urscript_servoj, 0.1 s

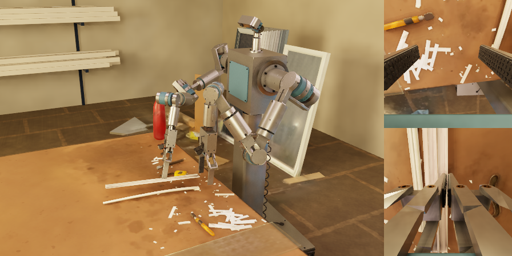R joints 163 -113 -135 -39 38 82 55, 519 135 45, 27 29 -92, -8 -94 -32, 2. L joints -123 -79 109 -117 -33 140 -37, 421 393 134, 4 -3 -100, -1 -100 3, 92. Camera 947 1676 859, -32 -88 -34, -94 34 0
servoj([2.8408, -1.9695, -2.3532, -0.6727, 0.6654, 1.4271, 0.9537]) # right
rq_move(249) # right
servoj([-2.1540, -1.3863, 1.9056, -2.0476, -0.5712, 2.4431, -0.6486]) # left
rq_move(3) # left

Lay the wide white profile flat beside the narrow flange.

servoj([2.8169, -1.9804, -2.3300, -0.6478, 0.6244, 1.4063, 0.9271]) # right
rq_move(255) # right
